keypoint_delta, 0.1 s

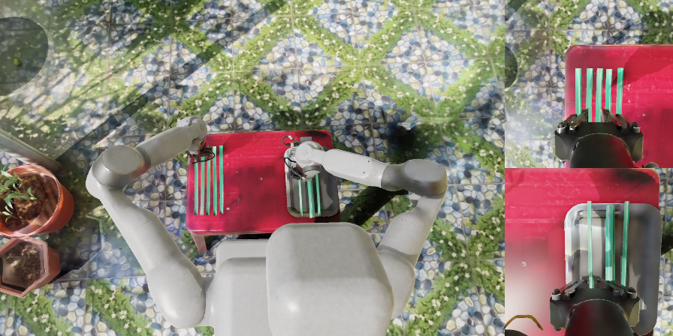R 177 1387 379, 0 100 0, 100 0 4, 7. L -211 1362 451, 0 100 -1, 100 0 6, 24. Camera 1433, -1 96 29, 100 1 0

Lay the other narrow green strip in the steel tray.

R505508500507500499494500498 L500500500504500500495500500
